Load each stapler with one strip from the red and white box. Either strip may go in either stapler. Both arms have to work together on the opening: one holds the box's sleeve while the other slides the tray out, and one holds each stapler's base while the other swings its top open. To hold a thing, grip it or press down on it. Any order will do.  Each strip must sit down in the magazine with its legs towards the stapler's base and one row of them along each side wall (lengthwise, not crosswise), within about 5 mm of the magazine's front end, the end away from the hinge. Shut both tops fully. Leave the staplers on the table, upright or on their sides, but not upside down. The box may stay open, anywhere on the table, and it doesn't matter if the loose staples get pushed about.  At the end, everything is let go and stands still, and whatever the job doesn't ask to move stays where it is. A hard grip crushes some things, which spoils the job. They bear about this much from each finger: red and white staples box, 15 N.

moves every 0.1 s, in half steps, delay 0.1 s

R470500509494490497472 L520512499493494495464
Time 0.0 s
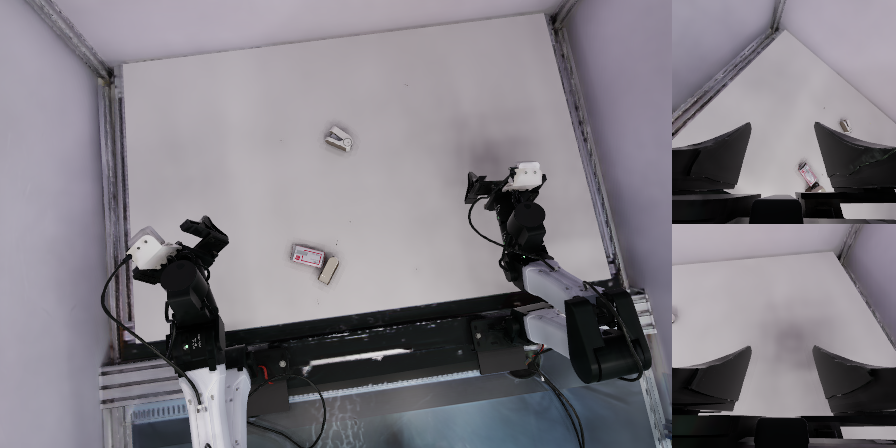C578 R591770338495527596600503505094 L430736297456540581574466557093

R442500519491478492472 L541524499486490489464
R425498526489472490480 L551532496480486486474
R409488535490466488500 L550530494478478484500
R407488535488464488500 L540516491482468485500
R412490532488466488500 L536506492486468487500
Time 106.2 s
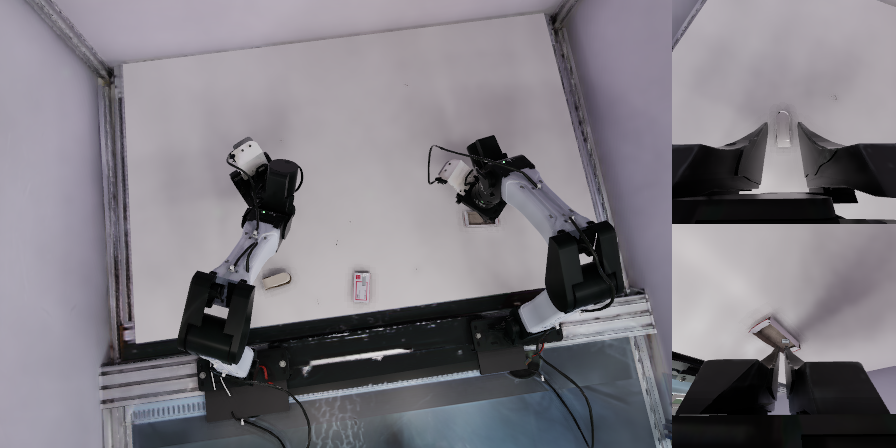C578 R590787317500600499557500582007 L455776338452555568582502557041

L501484508510496504500
L503480509510498504500
L503480509510498504500
L503480509510498504500
L503482509510498504500
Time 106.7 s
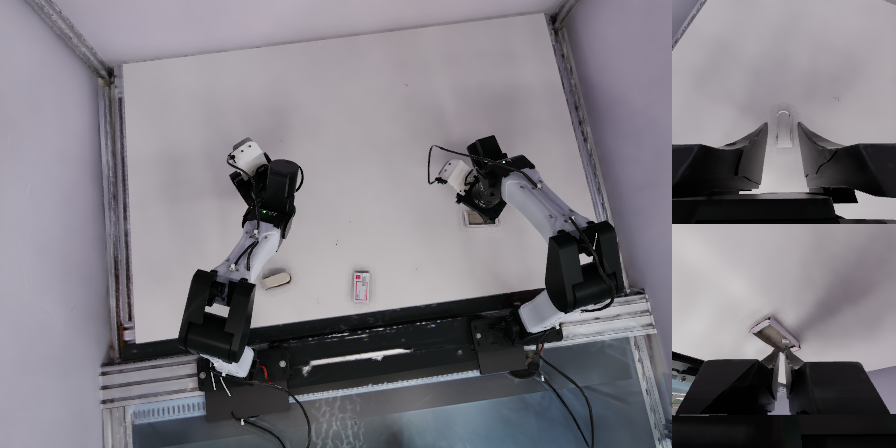C578 R590787317500600499557500582007 L455777338451555568582503558041

L503484509508498501500
L501488506506498501500
L499492504
L500494502
L502494502
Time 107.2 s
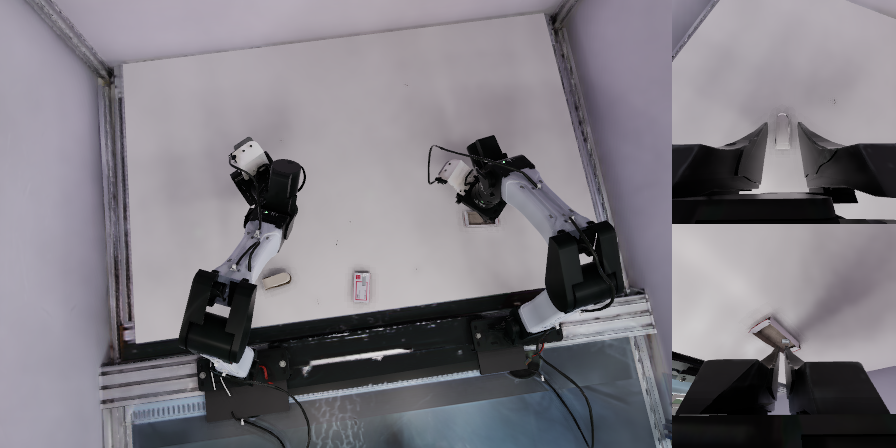C578 R590787317500600499557500582007 L455775339449552569581502559041

L502496500
L502496500
L502496500
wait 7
R500504500 L497512504
R500506500 L493524505
R500508500 L493528505500498500500
R500510498 L493538505
R500510498 L492548501
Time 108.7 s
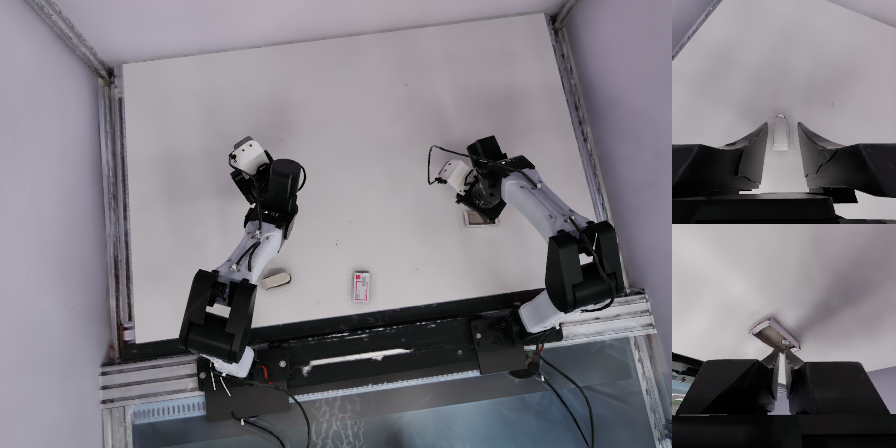C578 R590787317500600500557500582007 L455775340449550570581500559041

R500510498 L490550496
R500510500 L491550494
R500512500 L489550492
R500512500 L489554490
R500510498 L488554486494498501500
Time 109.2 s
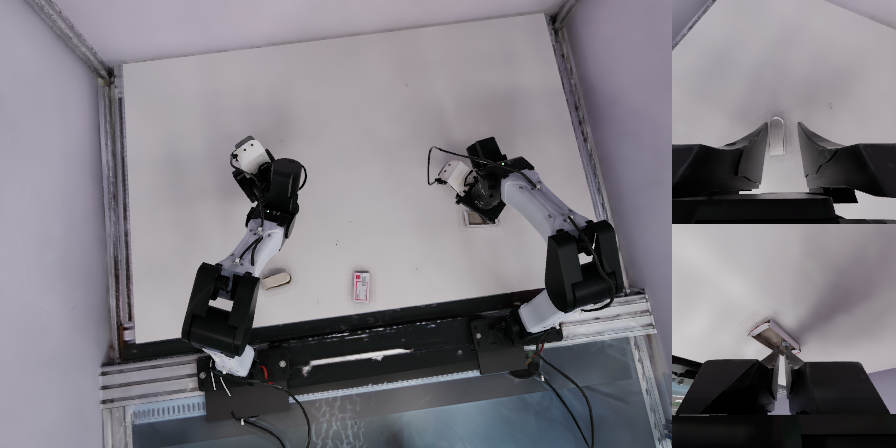C578 R590788317500600500557500582007 L456777342449549571581499559041

R498510500 L487550484492498501500
R498512498 L487544484492498501500
R500512498 L488540486492498501500
R500510498 L488540486491498503500
R498510498 L488540486491498503500
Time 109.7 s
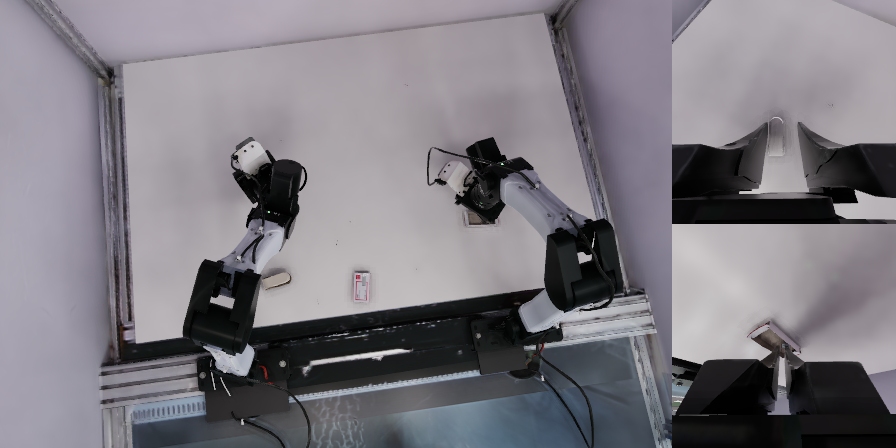C578 R590789317500600500557500582007 L456778342449549571581499559041

R500510498 L488538486491498503500
R500510498 L489530484492500501500
R500510498 L492526485492500501500
R498510498 L496524485492502501500
R500510498 L500504498
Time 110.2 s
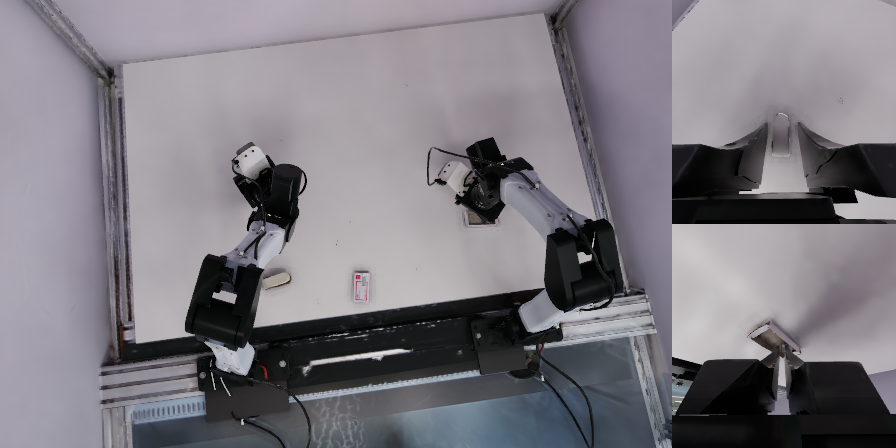C578 R590789317500600500557500582007 L454784339448551569580501559041

R500510498 L503490507
R500508498 L503486507
R500508498 L501486506
R500508498 L501486506
R500508498 L501486506
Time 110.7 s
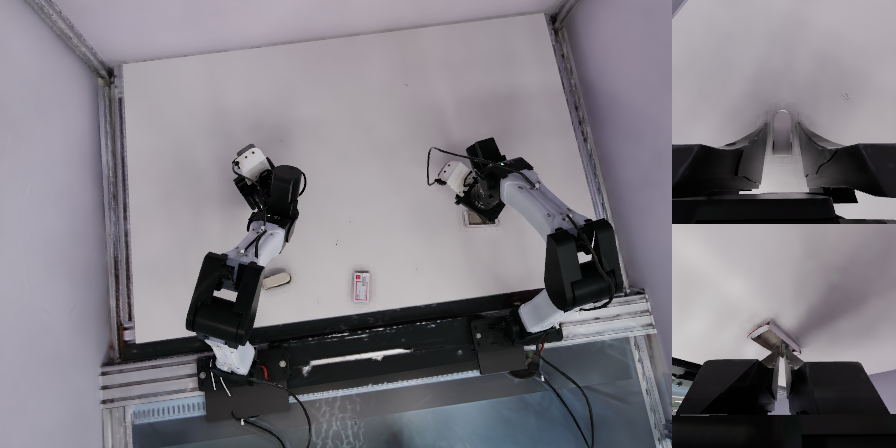C578 R590789317500600500557500582007 L455785339449552568581502559041

R498508498 L501486506
R500508498 L501486506
R498508498 L501486504
R500508498 L501488504
R500508498 L501490504
R498508498 L501494504
R498508498
R500508498
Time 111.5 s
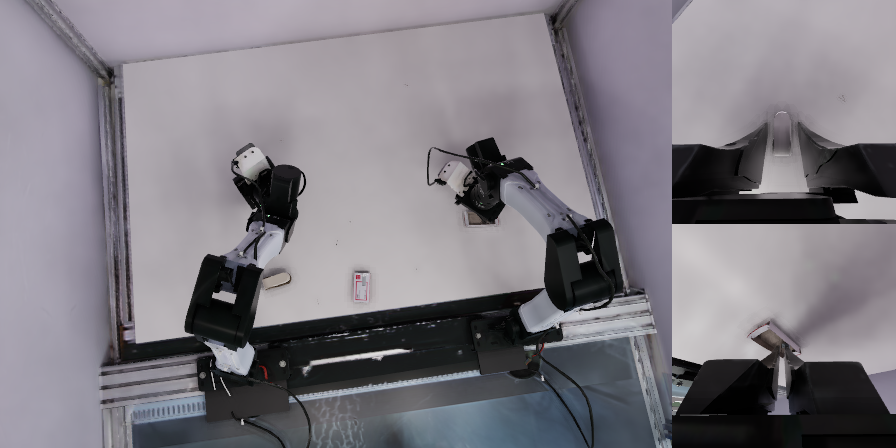C578 R590789317500600500557500582007 L455784339449552569581501559041

R500508498
R500508498
R500506498 L500498502500500502460
R498504498 L500500500500500502460
R498500498 L500502500498500502473
R498498498 L498502500500500502479
R500496498 L500478500500516502479
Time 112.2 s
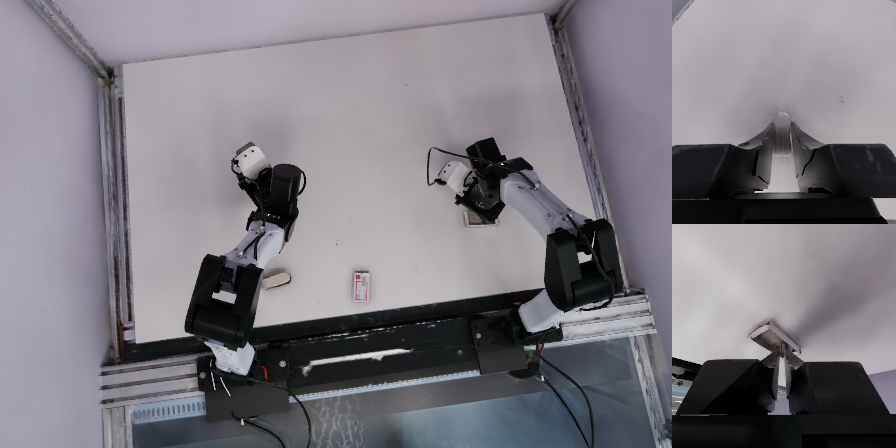C578 R590789317500600500557500582007 L455783340449551569581501559022

R500494498 L502454498500534500479
R498494500 L517444493500548500490
R496494499 L529446487502556498490
R494494499 L556474479500562500490
R492494499 L572502469498564500490
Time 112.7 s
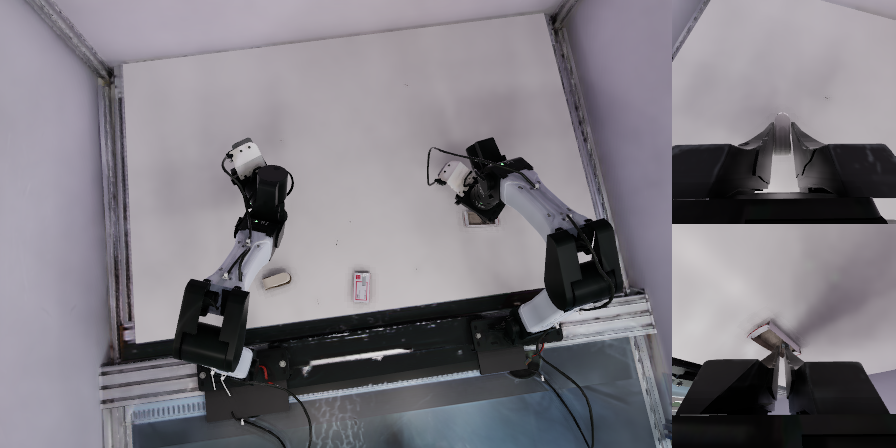C578 R590789317500600500557500582007 L455773339462551578590500543022

R492494501 L583514463496566499490
R490494500 L591510463500568498490
R490494500 L599500466505570497490
R490494500 L601496468507570495490
R490494500 L601496466507568495490
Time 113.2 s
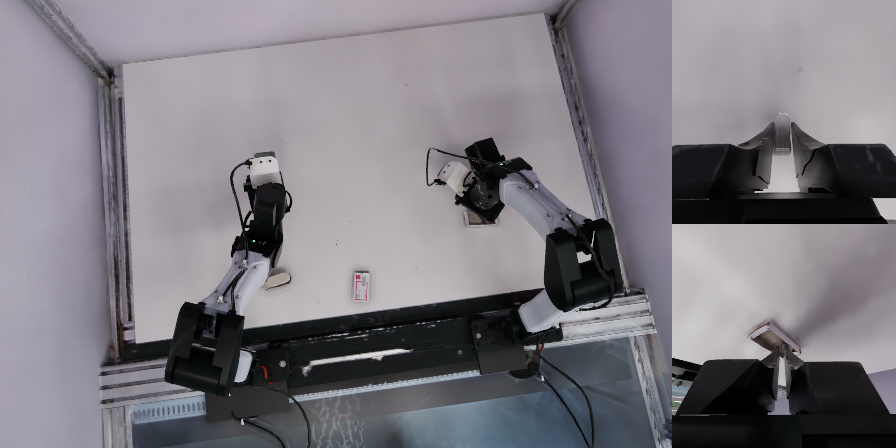C578 R590789317501600500557499582007 L466774332491554584600502509022

R490494500 L601498464505568495490
R490494500 L600498462505568495490
R490496500 L600498460505568495490
R492496501 L599500456505570495490
R494496501 L599500452505570495490
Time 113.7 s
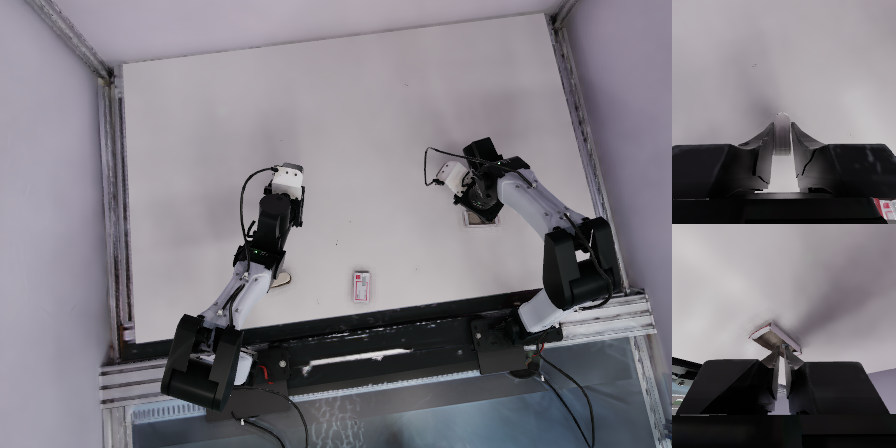C578 R589789316502600499557500582007 L480774327521554581597501474022

R496498501 L600500450505570495490
R498500502 L600500448503570494490
R498502502 L598502446503570496490
R500504502 L597504443501572496490
R500504502 L597504443501572496490
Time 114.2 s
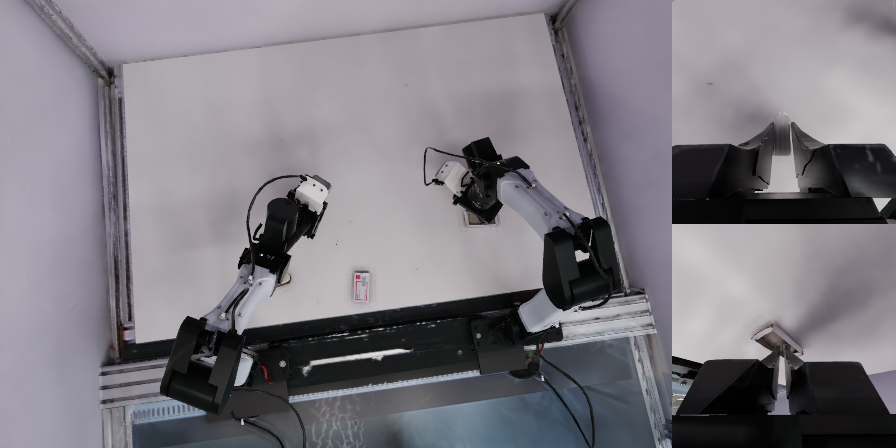C578 R589789316501600499557500582007 L495773321549553569581500442022

R500506502 L596502445499572496490
R499508504 L598500447499570496490
R499510504 L598504446497572495490
R499508504 L595506441497572495490
R499508504 L593510439495572495490
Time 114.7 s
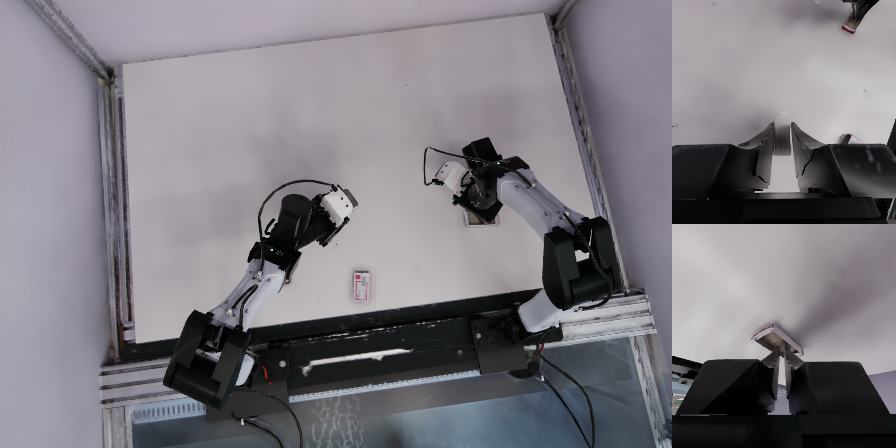C578 R589789316501600499557501582007 L509772314571552547555501417022

R499508504 L588512436495570495490
R501508504 L586512435495570495490
R499508504 L566520442495556495490
R499508504 L551528450492544497490
R500508502 L531538459492528497490
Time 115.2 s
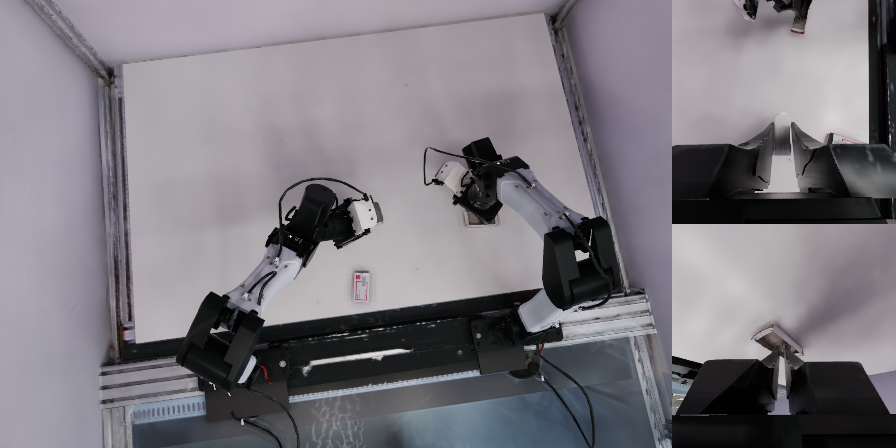C578 R589789316501600499557501582007 L522772308582552522525502403022

R502508502 L524542467492520497490
R500508502 L521532473493516495490
R500508502 L520530477495514493490
R500508502 L520528477495512491490
R500508502 L518530477497512491490
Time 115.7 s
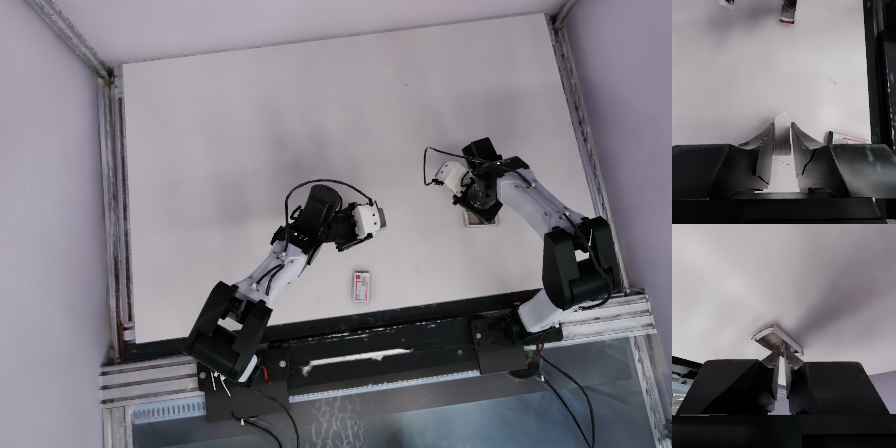C578 R589789316501600499557501582007 L523777306583554516519500402022

R500508502 L516528474495512493490
R500508502 L515532470493512493490
R502508502 L514534468493512495490
R502508502 L514536468493512495490
R500508502 L512538467493512495490
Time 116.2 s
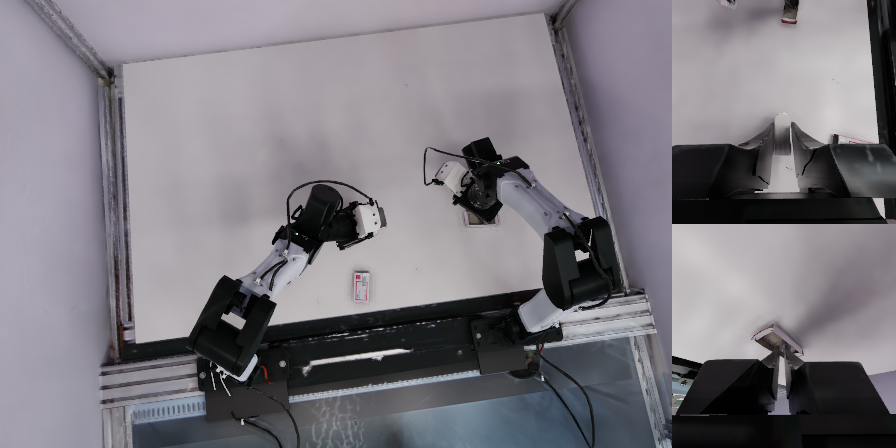C578 R589789316501600499557501582007 L524779308583553517519501402022

R500508502 L514532468493512495490
R502508502 L512528467493512495490
R502508502 L512522467493512495490
R502508502 L512522467493512495490
R500508502 L512522465493512495490
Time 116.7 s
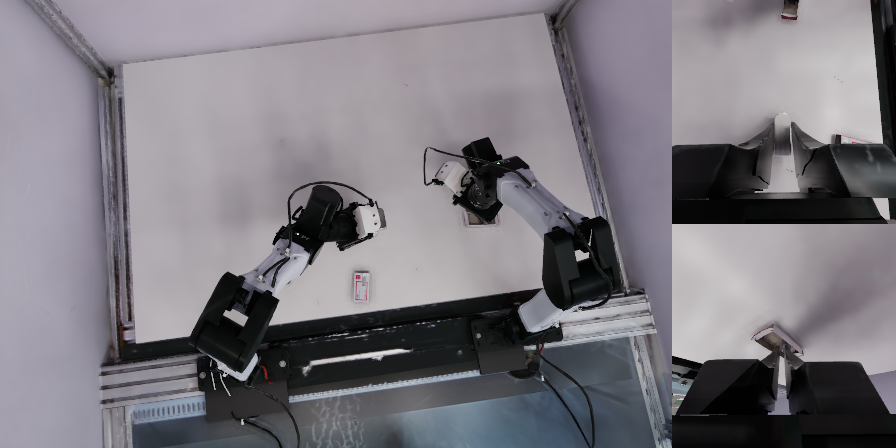C578 R589789316501600499557501582007 L524781308583553517519501402022

R500508502 L512522465493512495490
R500508502 L511520469493510495490
R502508502 L509510481497508495490
R500508502 L505500493
R500508502 L501502496
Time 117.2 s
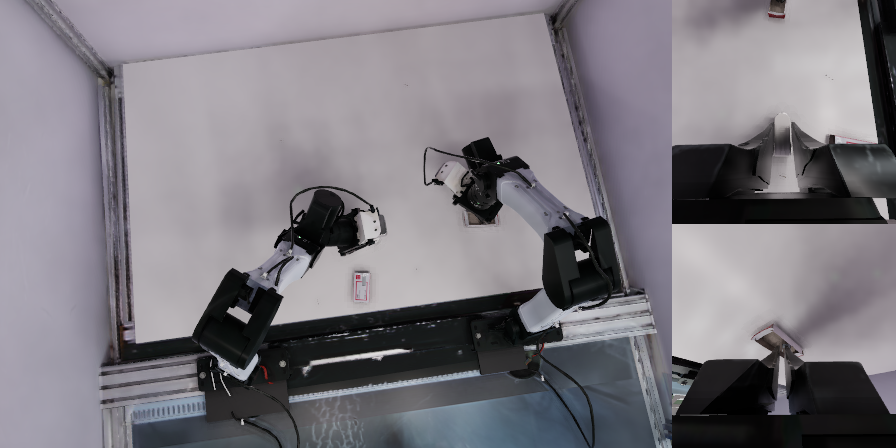C578 R589789316501600499557501582007 L525783304585551512514499401022

R502508502
R500508502
R500508502
R501508504500510500500
R501508504500520500500
R501508506500530500500
R501508506502536500500
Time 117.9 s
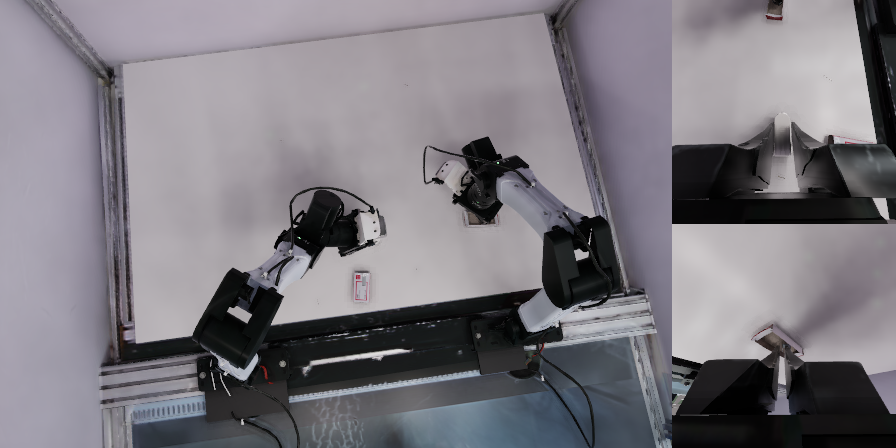C578 R589789316501600499560500580007 L525783303586550511513498401022

R501508506502538500500
R499508506502540502500
R501508506502542502500
R501508506500544502500
R503508507500544502500
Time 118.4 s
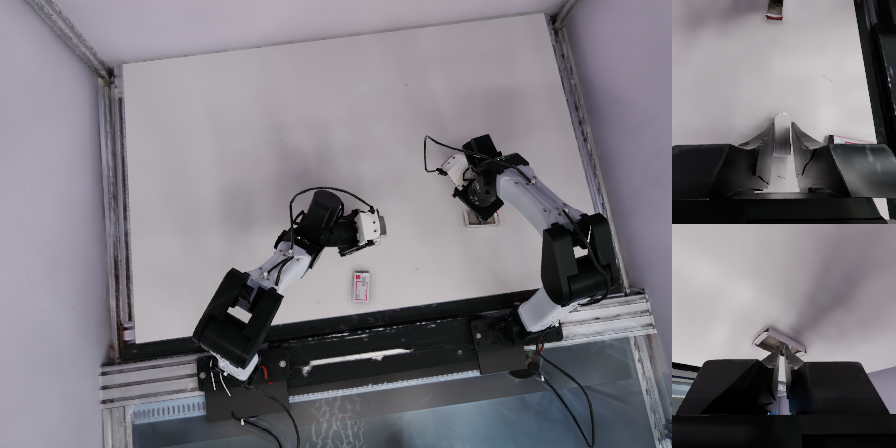C578 R588789317502600499574499567007 L525783303586551511513498401022

R503508507500544502500
R503508507502544502500
R503508507502544502500
R503508507502544502500
R503508507502544502500
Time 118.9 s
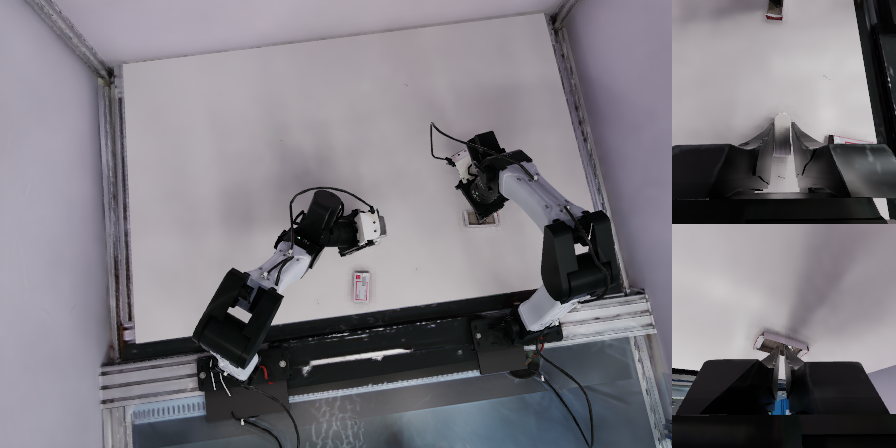C578 R588789317502600499587499549007 L525783303586551511513498401022

R503508507502544502500
R503508507502542502500
R501508506500540502500
R501508506500538502500
R499508506500536502500
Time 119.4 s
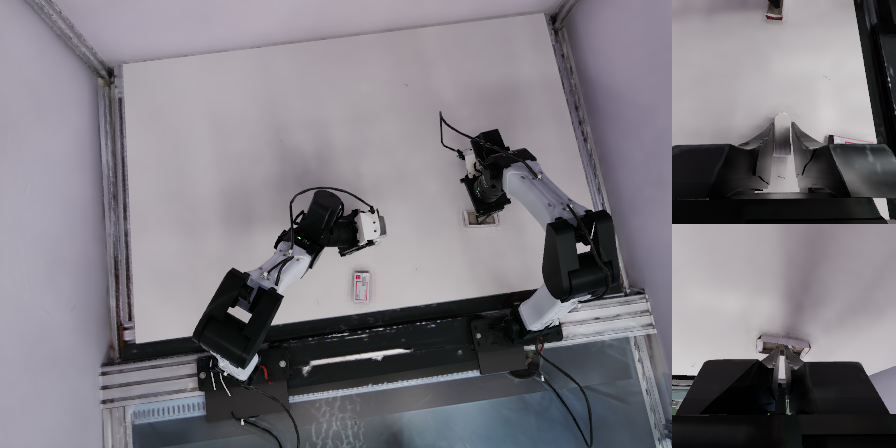C578 R588789317502600498596499529007 L525783303586551511513498401022

R497508506502534502500
R497508506502534502500
R495508503502534502500
R495508503502534502500
R495508503502534502500
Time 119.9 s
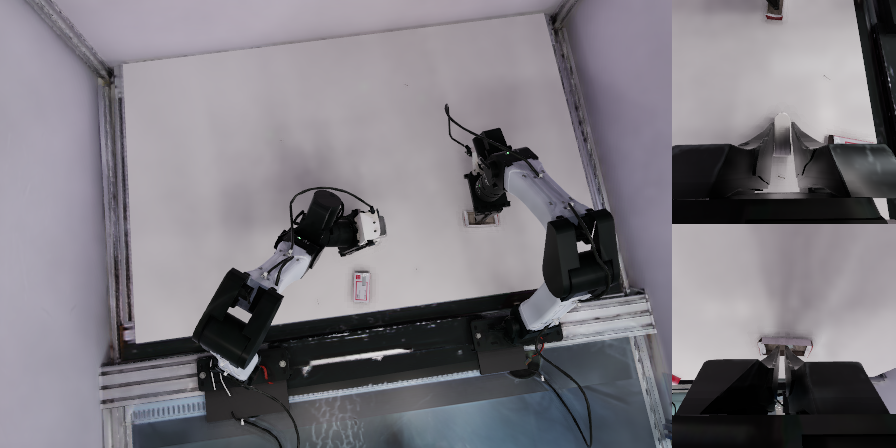C578 R587789317501600498599499512007 L525783303586551511513498401022

R499508504502534500500
R508500499501532496500
R514496498501524494500
R516496499501516494500
R519496497501510494500
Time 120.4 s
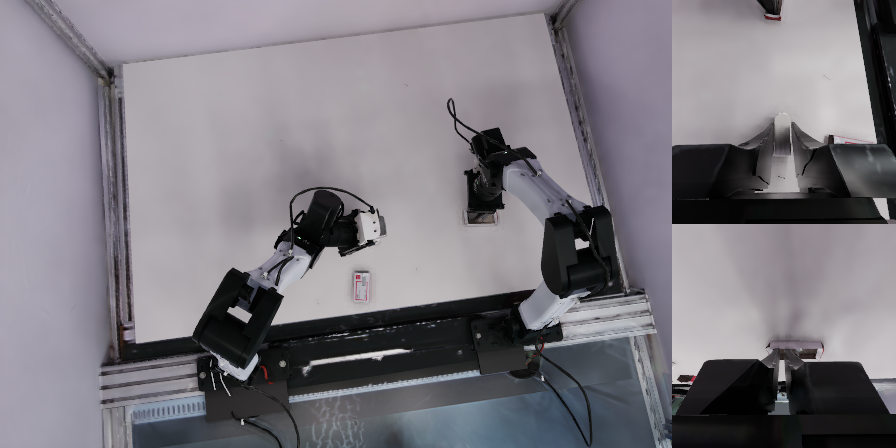C578 R584791318498600498600502497007 L525783303586551511513499401022

R521496497501508494500
R523492498501506492500
R523488498501504492500
R523484496501504492500
R523480498501504492500
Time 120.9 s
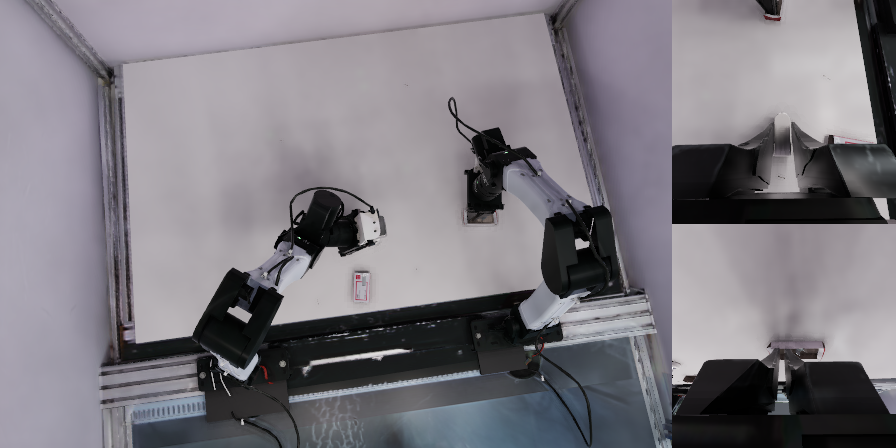C578 R584791318497600498600503494007 L525783303586551511513499401022

R521476495501504492500
R521470497501502494500
R520468499501502494500
R520466501503502494500
R523466506505494493516
R527466509507486493516
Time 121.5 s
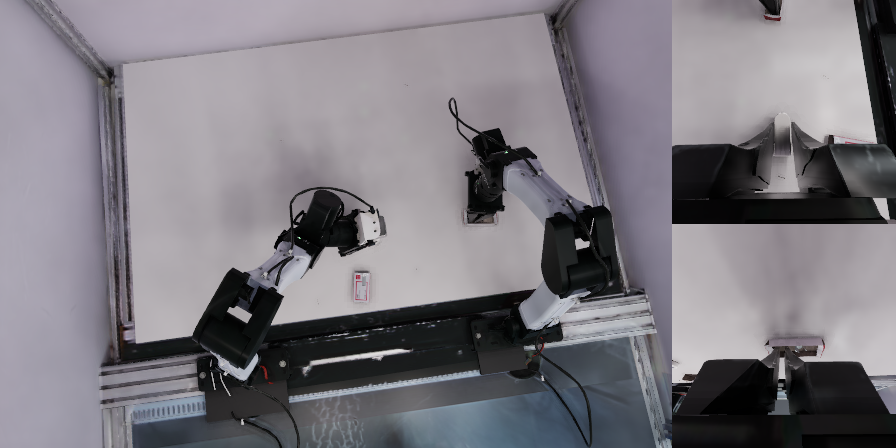C578 R584791317498600496600502493009 L525783303586551511513499401022

R529464511507478495512
R531464511509472495500
R528464513509476495500
R524466512509484495500
R522468512509490495500
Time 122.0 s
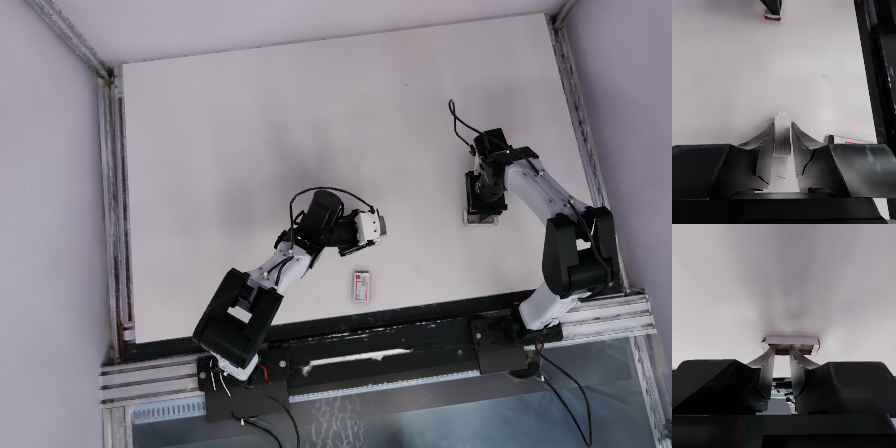C578 R586790316498600495600502502022 L525783303586551511513499401022

R520470512507492495500
R520470514509494493500
R520470514509496493500
R518472513507496495500
R515482509505498495500
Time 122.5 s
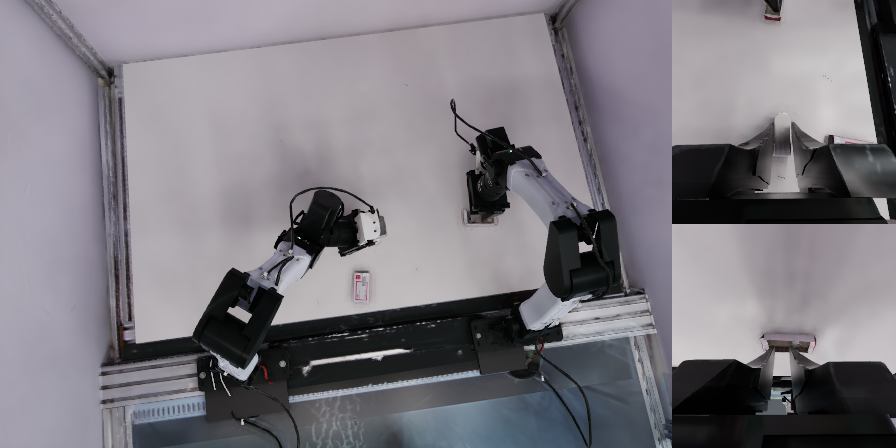C578 R587788317498600497600502505022 L525783303586551511513499401022

R510494502
R505504495
R501504496
R499504496
R498504498
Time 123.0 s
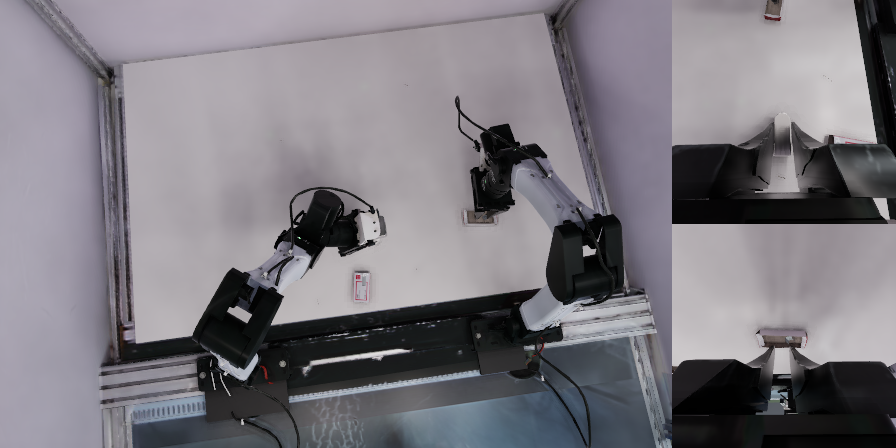C578 R588785318500600499600500506022 L525783303586551511513499401022

R498504498
R498504498
R498504498
R498504498
R498504498
R498504498
R498504498
R502506498
R506508499
R510510500
R514512500500502500500
R518514501
R520514501
R516512503
R510510502
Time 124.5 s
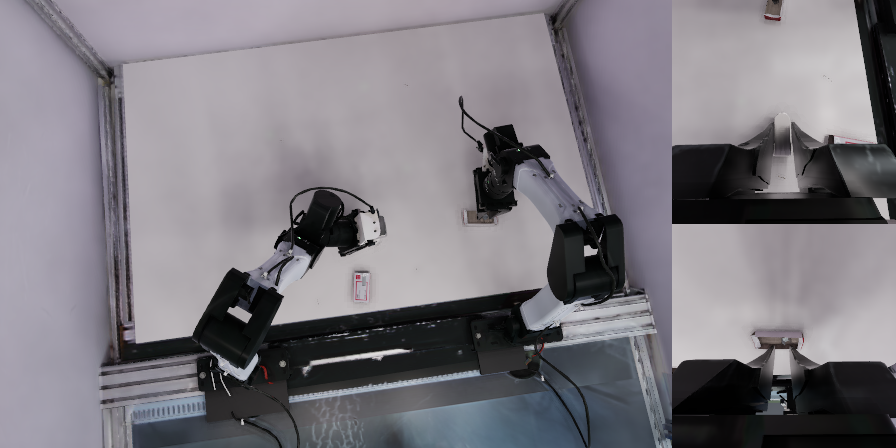C578 R590786318501600499600500505022 L525783303586551511513499401022

R508508501
R506508499
R506508499
R506508499
R506506499
R504506499
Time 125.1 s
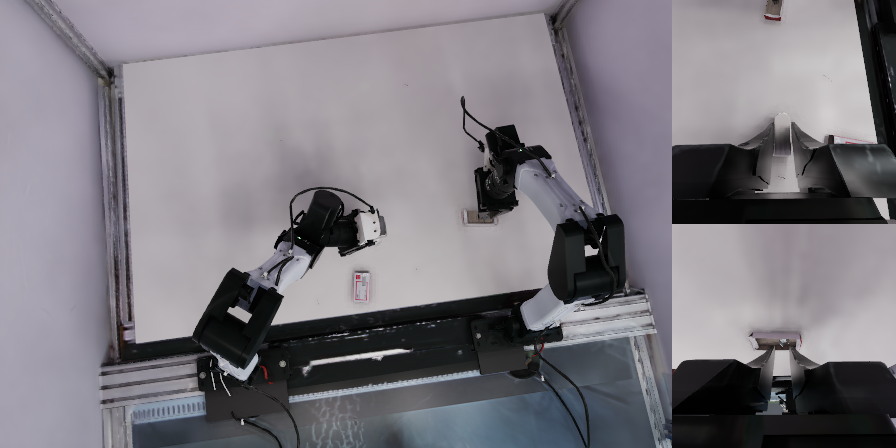C578 R591787318500600499600500505022 L525783303586551511513499401022

R502504498
hold
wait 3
R500504500
R500508500
R500512500
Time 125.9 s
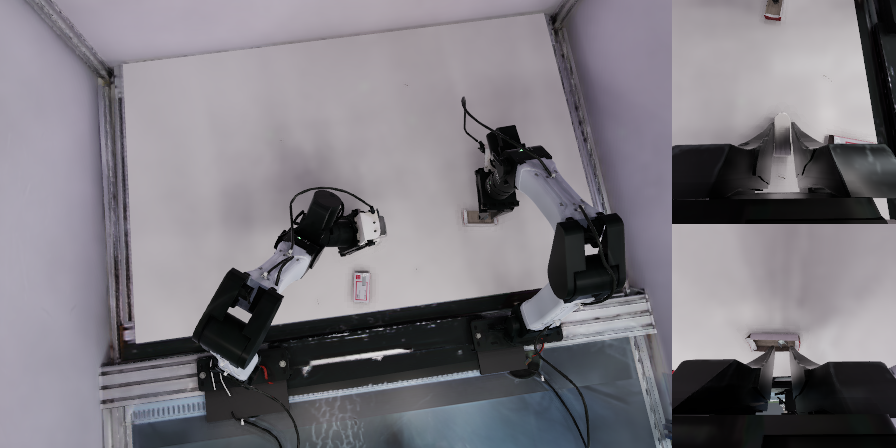C578 R591788318501600499600500506022 L525783303586551511513499401022

R500514500
R500512502
R497512504
R497508504
R500504502
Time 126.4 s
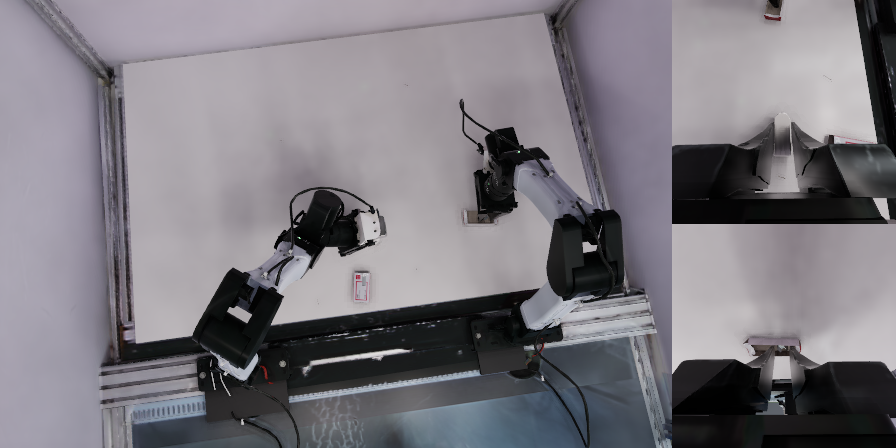C578 R591790318501600498600499506022 L525783303586551511513499401022

R498502502
hold
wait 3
R500500500500502500494
R500500500500502500494
R500500500500502500489
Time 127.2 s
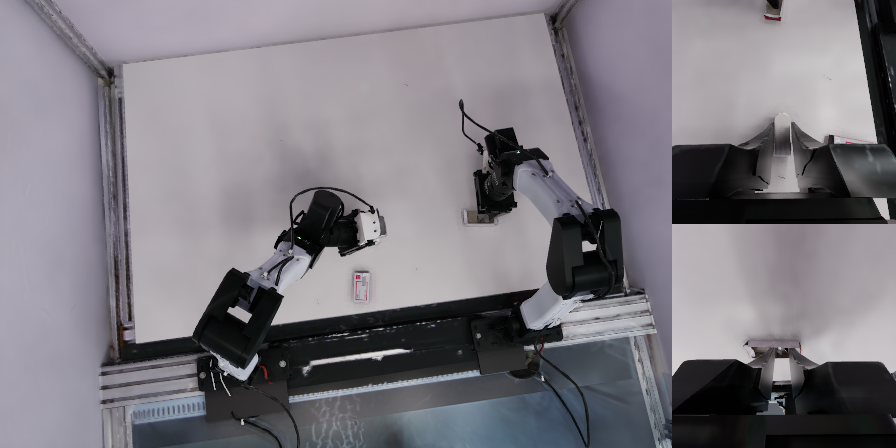C578 R591790318501600499600500506019 L525783303586551511514499401022

R498500500500502500491
R500500500500502500492
R500500500500502500495
R500500500500502500495
R500500500500502500504
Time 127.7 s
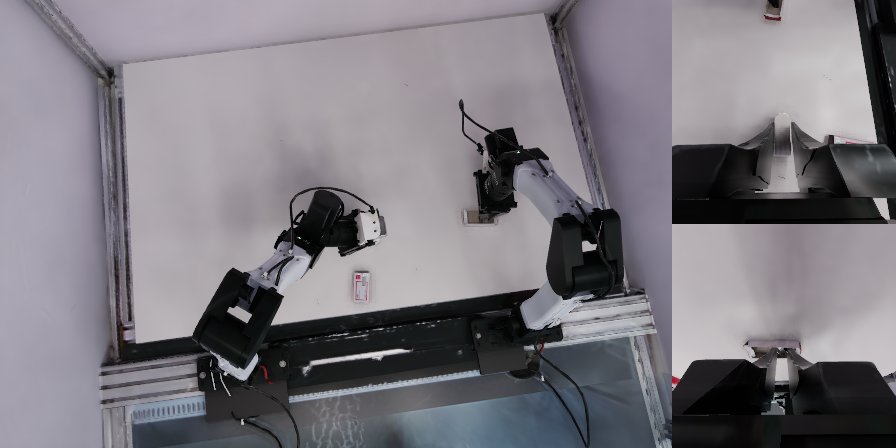C578 R591790318501600499600500506015 L525783304586551511514499401022

hold
R500490500
R500480500
R495476505500498500500
R492470511500494500500
R481470527502488500500
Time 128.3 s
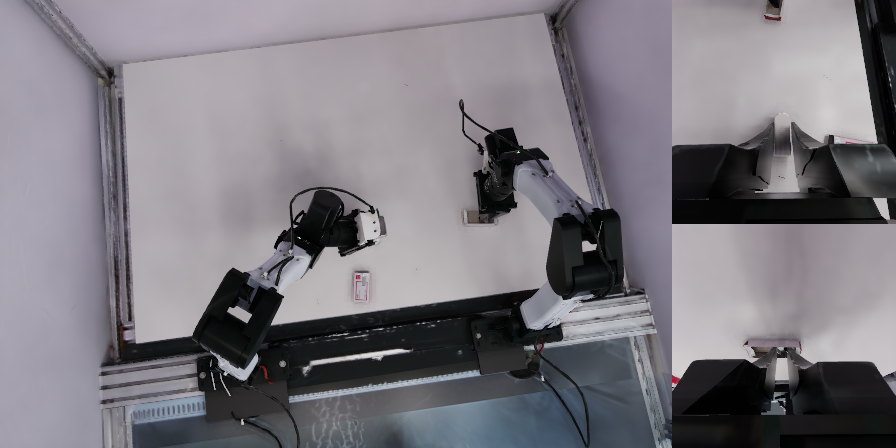C578 R591790318501600498600499505015 L525783304586551511514499401022

R470472544502480500500
R466480547502478500500
R465488539500474500500
R469488527498474500500
R481486519500480500500
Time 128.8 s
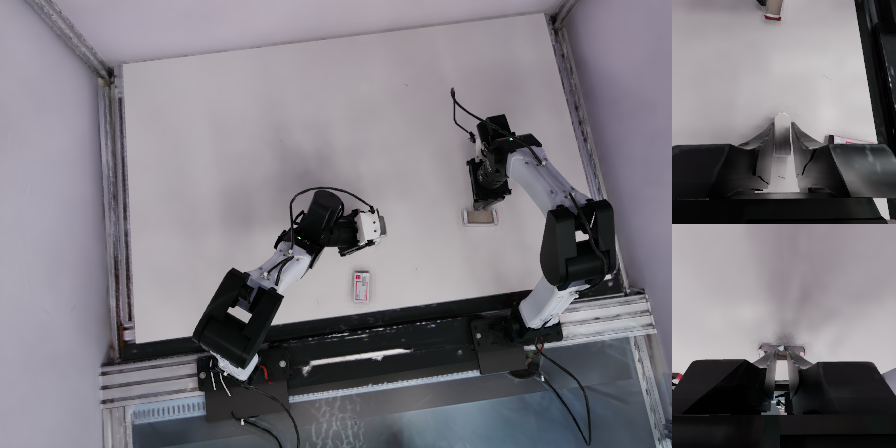C578 R588788325500600499599500511015 L525783304586551511514499401022

R483486519500482500500
R483486517500484500500
R480488521500482500500
R478488523502482500500
R479488519500482500500
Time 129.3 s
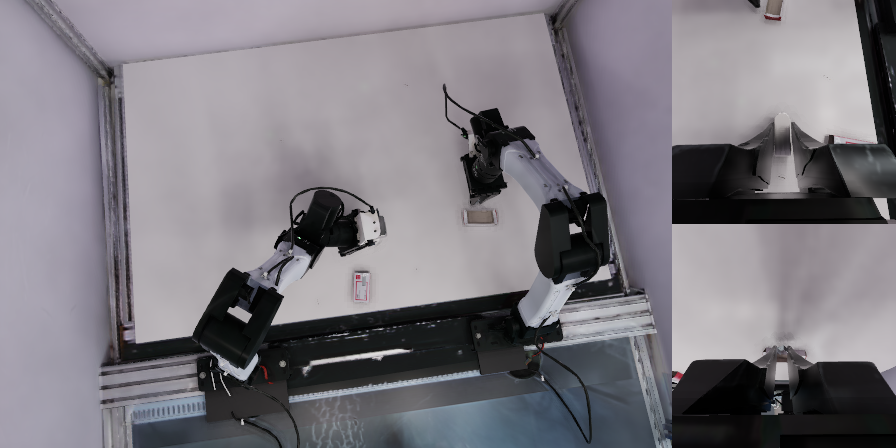C578 R585788328501600498599500517015 L525783304586551511514499401022

R481486519502482500500
R483486515500484500500
R486488510500486500500
R489488506500490500500
R491488505502490500500
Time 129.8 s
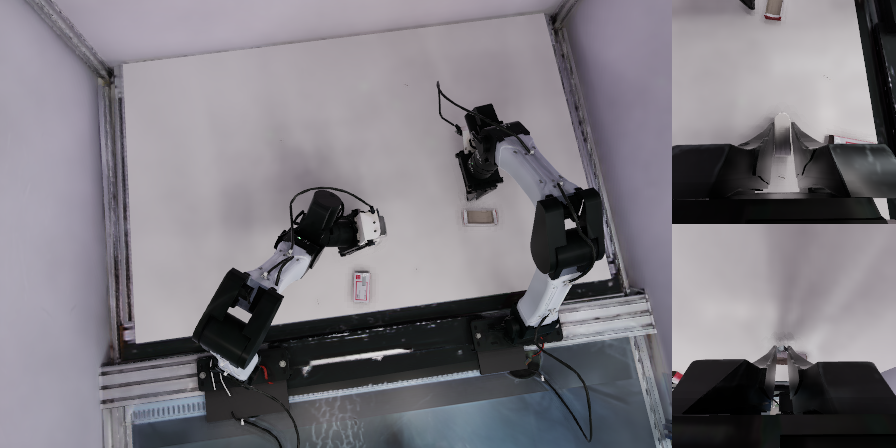C578 R584788330501600498598500521015 L525783304586551511514499401022

R491488505502490500500
R491488505502490500500
R491488505502492500500
R493490505
R497494504
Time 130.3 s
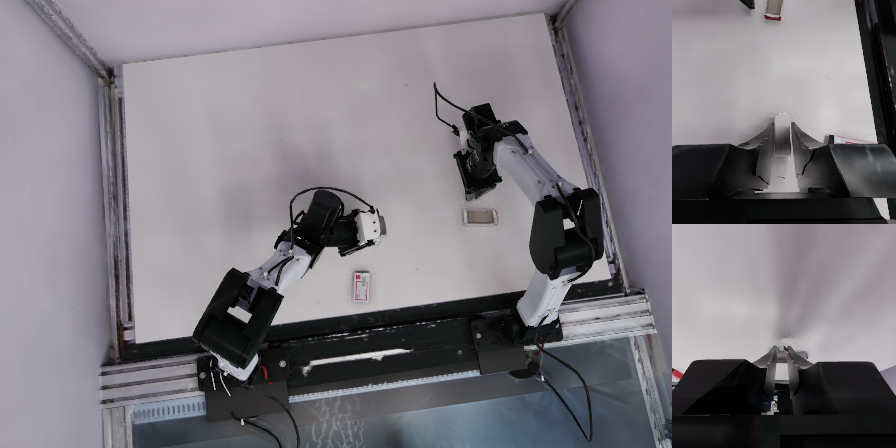C578 R583787330501600498597500524015 L525783304586551511514499401022

R500496502
R502496502
R502496502
hold
hold
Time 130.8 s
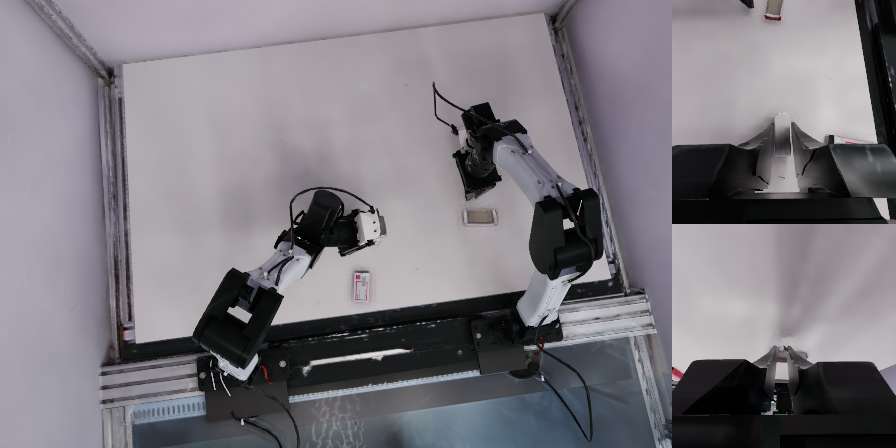C578 R583787330501600498597500525015 L525783304586551511514499401022

R500504502500500500490
R500510502
R500516502
R500522502
R500524502
R502526500
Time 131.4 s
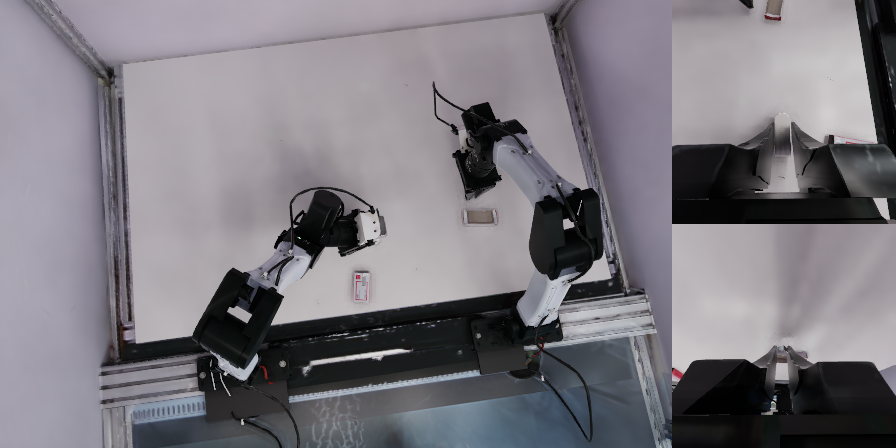C578 R583787331501600499597500525015 L525783304585551511514499401022

R503530496
R503532494
R503530492496502499514
R504528488496502499512
R504526487496502499511
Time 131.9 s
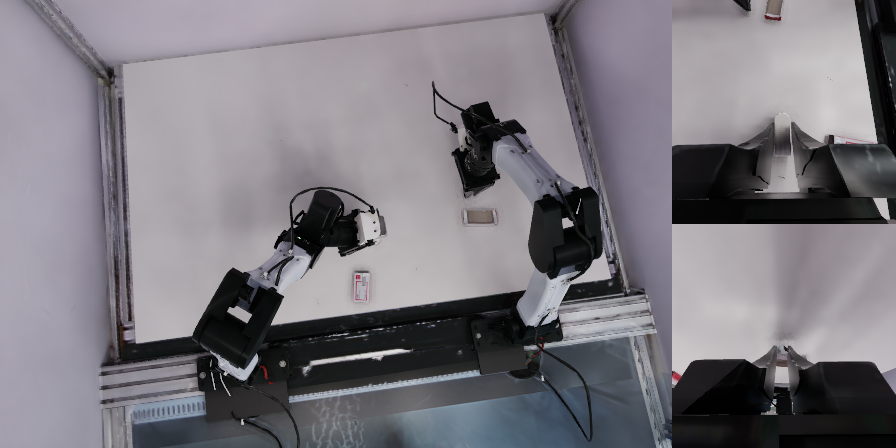C578 R582788332500600501597500525021 L525783304585551511514499401022

R504524487
R504522488
R504518490
R503514494
R501508496
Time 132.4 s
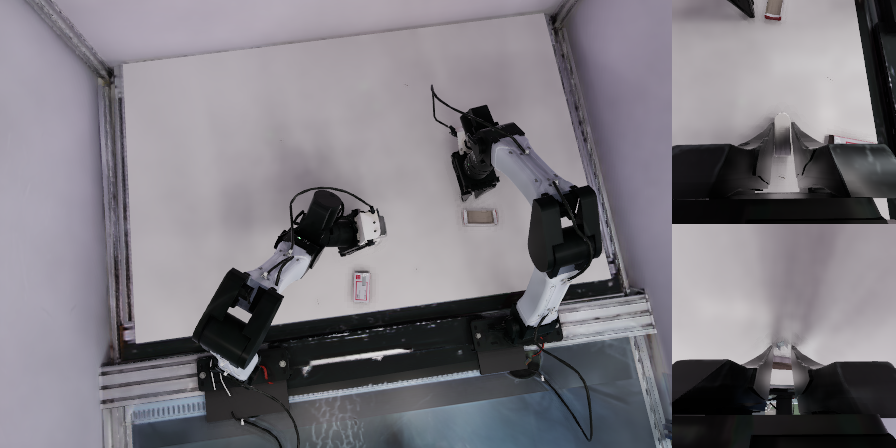C578 R583790331500600499597500525026 L525783304585551511514499401022

R498502500498490500500
R496498499500478500500
R496496499500468500500
R496494501500462500500
R494494501500458500500
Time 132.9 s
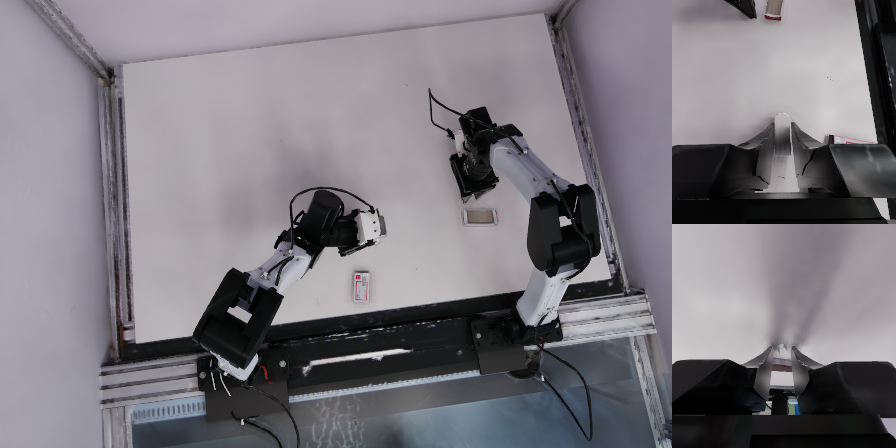C578 R583791330501600499595500532026 L525783304585551511514499401022

R494494501500456500500
R492492501500454500500
R492492501500454500500
R493492503500454500500
R493490503500454500500
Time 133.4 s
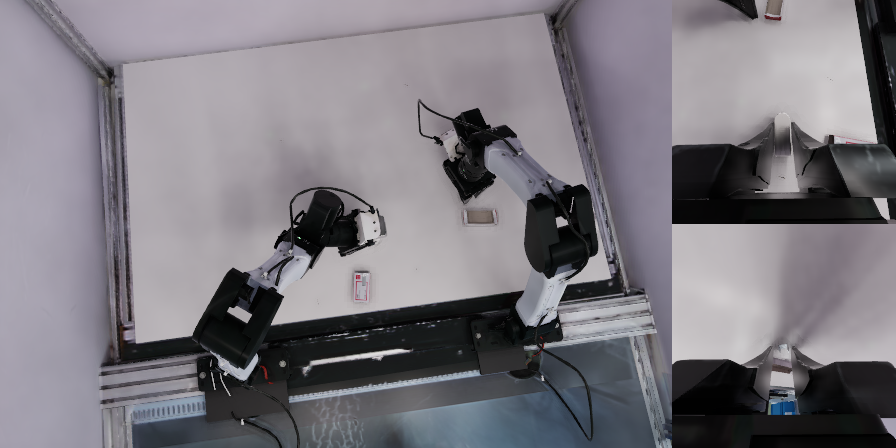C578 R582791330501600499585500553026 L525783304585551511514499401022

R493490503500456500500
R494490501500456500500
R494492501500466500500
R496492501500476502500
R496494499500486502500
